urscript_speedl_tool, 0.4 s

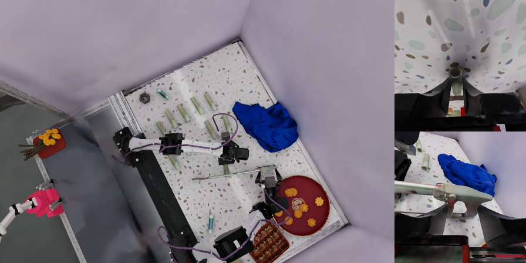R 345 1326 30, -7 13 99, 95 -30 11, 70. L 148 1416 67, 2 100 0, 99 -2 14, 25. Camera 1434, 0 99 16, 100 0 0

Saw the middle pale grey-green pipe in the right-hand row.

speedl(in_tool([-0.030, 0.106, 0.011, 0.01, 0.02, -0.04]), a=5) # right
rq_move(169) # right
speedl(in_tool([0.000, 0.000, 0.000, 0.00, 0.00, 0.00]), a=5) # left
rq_move(255) # left
